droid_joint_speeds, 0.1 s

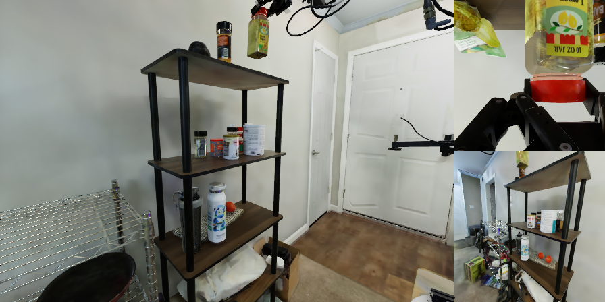R joints 10 -23 -8 -91 1 137 -2, 586 9 874, 91 7 -41, -7 100 1, 54. Camera 128 552 504, 75 -64 -16, -65 -76 0

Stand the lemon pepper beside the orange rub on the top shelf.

[-0.03, 0.30, -0.03, 0.07, 0.21, 0.21, -0.14, 0.71]
